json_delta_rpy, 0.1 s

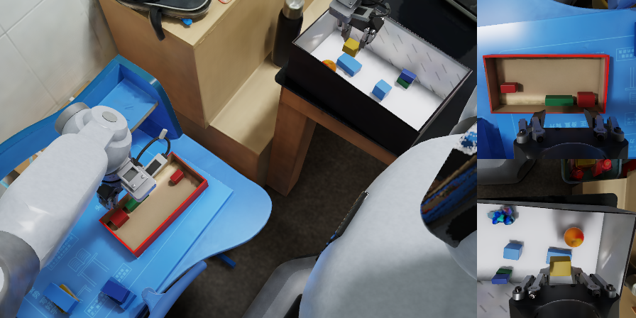R 292 -481 111, -1 -17 -98, 100 -4 0, 33. L 494 62 35, 11 -1 -99, 8 100 0, 62. Camera 126 184 912, 24 -33 -91, -81 -58 0

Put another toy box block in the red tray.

{"right": {"position": {"x": 1.3, "y": 15.1, "z": 14.4}, "rotation": {"roll": 0.0, "pitch": 0.3, "yaw": 1.2}, "grip": 0.29}, "left": {"position": {"x": -3.9, "y": 7.4, "z": 12.4}, "rotation": {"roll": -0.1, "pitch": -0.3, "yaw": 2.9}, "grip": 0.68}}
